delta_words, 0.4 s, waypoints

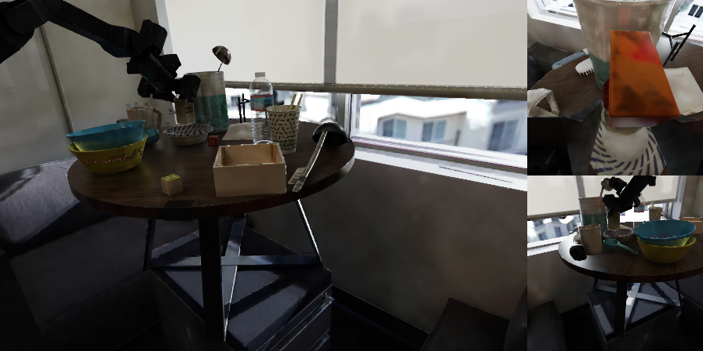R -251 129 951, 28 65 71, 93 0 -37, 44. Camera 253, -2 38 93, 100 5 0

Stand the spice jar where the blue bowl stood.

R up 17 tipaway 0 close 11
